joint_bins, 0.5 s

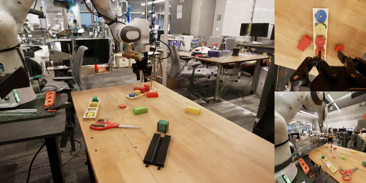R joints 4 36 5 -108 -2 144 -21, 633 100 79, 2 1 -100, -51 86 0, 50. Camera 329 -934 389, 24 91 -34, 97 -26 0

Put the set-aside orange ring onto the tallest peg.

141 138 128 134 127 132 141 158
